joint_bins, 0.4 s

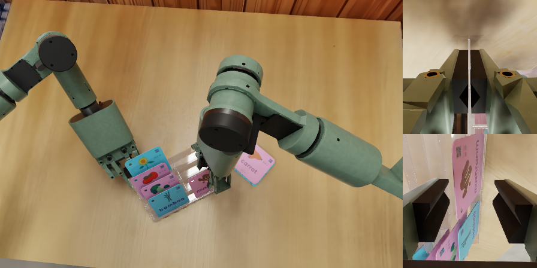R joints -29 103 48 -72 -125 -110 -41, 358 59 96, -21 12 -97, -87 -47 13, 37. L joints 38 73 -45 -66 -95 102 -78, 350 231 34, -61 -34 -72, 48 -88 1, 2. Camera 247 49 781, 28 4 -96, 3 -100 -3

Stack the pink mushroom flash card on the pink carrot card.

127 128 126 128 128 130 129 129 128 128 128 128 128 128 128 0
